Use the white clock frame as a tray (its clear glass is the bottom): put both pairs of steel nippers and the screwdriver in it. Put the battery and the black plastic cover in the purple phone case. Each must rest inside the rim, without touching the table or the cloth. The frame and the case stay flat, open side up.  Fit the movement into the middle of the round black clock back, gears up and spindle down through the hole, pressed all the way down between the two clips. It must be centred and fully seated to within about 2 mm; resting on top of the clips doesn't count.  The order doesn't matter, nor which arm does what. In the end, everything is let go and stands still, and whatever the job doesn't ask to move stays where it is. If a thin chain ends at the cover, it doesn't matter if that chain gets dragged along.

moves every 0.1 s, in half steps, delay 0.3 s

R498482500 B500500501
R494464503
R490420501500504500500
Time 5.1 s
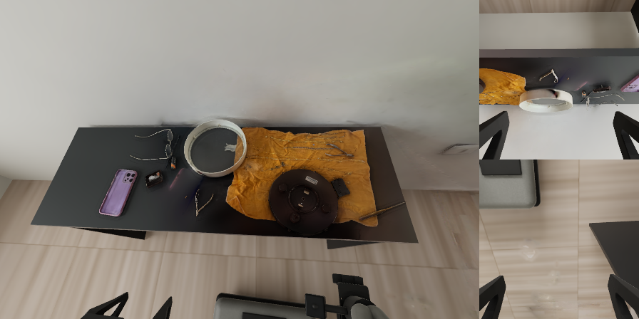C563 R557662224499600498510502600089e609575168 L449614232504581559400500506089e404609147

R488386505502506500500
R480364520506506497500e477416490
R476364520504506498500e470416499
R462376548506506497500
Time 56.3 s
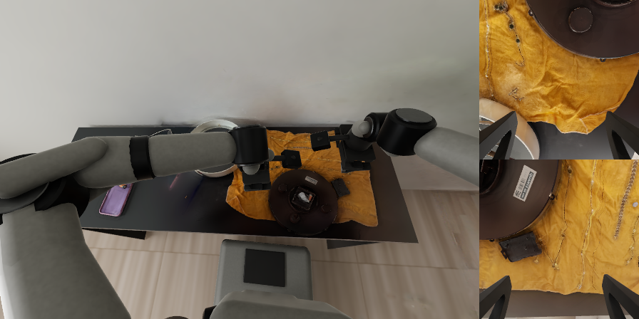C563 R570632314500600500508500600079e600549238 L510633304508600503505503400075e441552268

R630494477500544500500 L656496492500490496500
R628498473498544502500 L656498492499490494500e654476491
R628496473498546502500 L658496490501488494500e658470468
R626496473498546502500 L632514491502490496500
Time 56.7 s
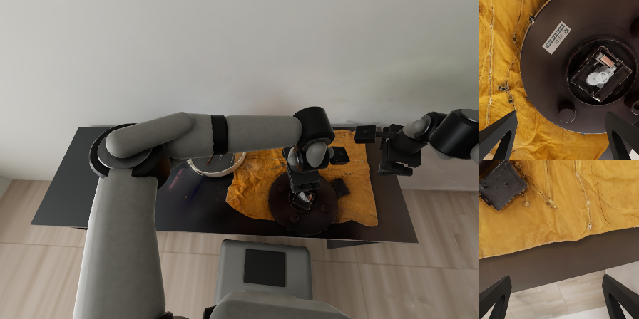C563 R596630311501600501537499593079e604549228 L538634303510599503516501401075e465557280

R571494486500526504500e511510489 L578514491502496496500e569514488
R571496484498526504500e511512493 L559534491498496496500e556528493
R592498478496534504500 L540542502500494498500
R618498473498542502500 L530550497
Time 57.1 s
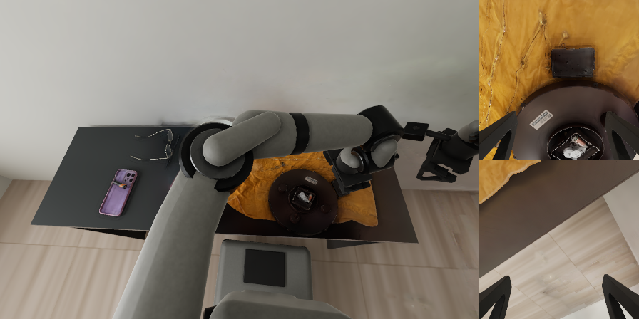C563 R621630306502600501562498578079e606551224 L565635302512599504523501403075e492555278

R588496478500530502500 L513530493
R551498485498518504500 L508506503e507494493
R518498494498508504500 L505496506e503488492
R502496502 L505496506
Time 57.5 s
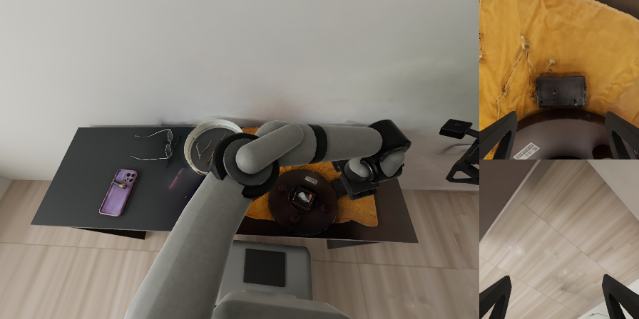C563 R640630303501600500578499562079e607553225 L571644300511599503524500403075e499560277

R494496505 L506496501
R494494505 L506496501
R494494503 L504498502
R496496500
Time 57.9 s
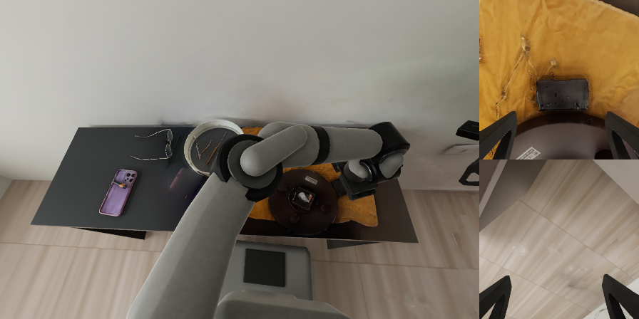C563 R645630301501600499582500557079e608554225 L571644301511599504525502403075e500560277

hold
hold
hold
hold
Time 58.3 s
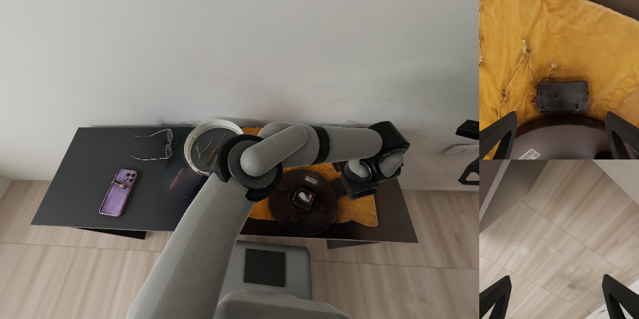C563 R645629301500600499582500557079e608554225 L571644301512599504525501403075e500560277

L498512498500498498500
L498524496500496498500
L494538497e508506497
L494544497498498502500
L500536496
L506528495
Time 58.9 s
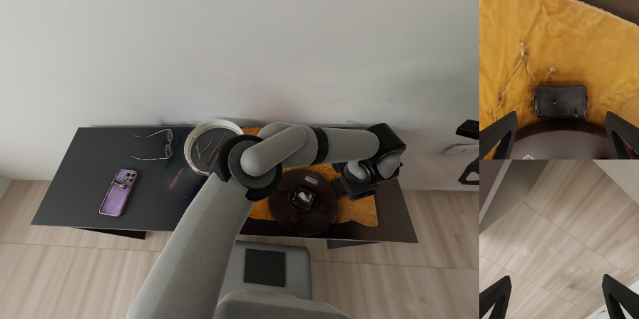C563 R645629301500600499582501557079e608554225 L572647301514599504527500404075e500561277

L502524496
L498518498e508500495
L500510500502500500460e505494493
L500504498502500500460
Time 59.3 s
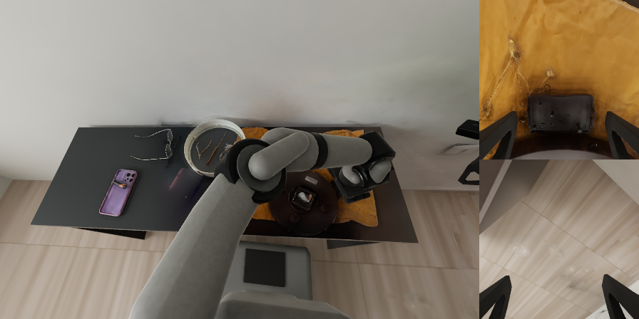C563 R645629301500600499582501557079e608554225 L571653301513599503528499404075e502563276

L497504506504502502460
L494504503502502502460
L494504503502500502460
L494504505502500502460
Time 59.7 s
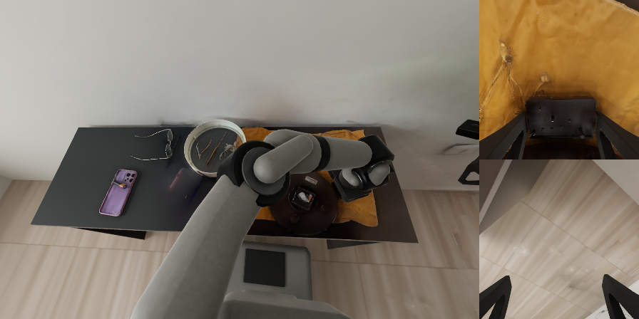C563 R645629301500600499582501557079e608554225 L572655300514599503528499404057e503563276

Re500500500 L494504503e497508506
L494484503
Re500500500 L494484503e491500507
L496468502
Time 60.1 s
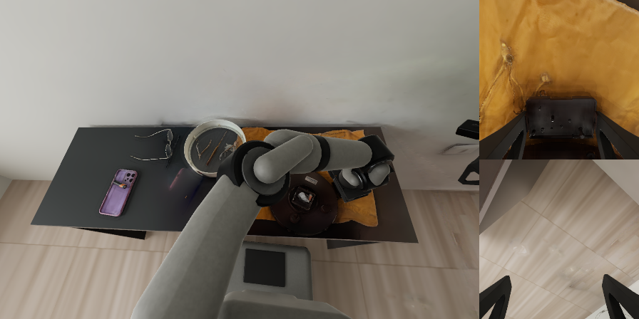C563 R645629301500600499582501557079e608554225 L572655300514599503528499404057e502563276

Re500500500 L500476498e494492501
L480458502
Re500500500 L478468502e472484507
L467448511
